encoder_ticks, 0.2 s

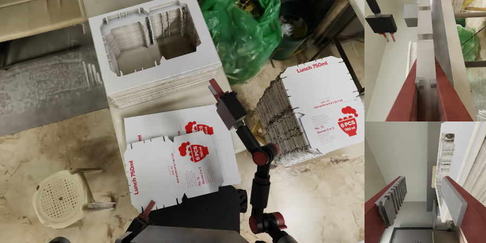R joints 120 -109 -91 -92 33 45 49, 558 -49 307, 84 55 0, 0 0 -100, 39. L joints -14 -107 106 -107 50 -55 81, 139 163 51, 87 -49 0, 0 0 -100, 3. Camera 199 17 1141, 26 4 -97, 6 -100 -2
3414,813,1016,1003,2419,2558,2601,39,1889,835,3256,834,2612,1426,2974,3

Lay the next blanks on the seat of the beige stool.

3414,813,1016,1003,2419,2558,2601,39,1969,824,3235,783,2573,1380,2987,0
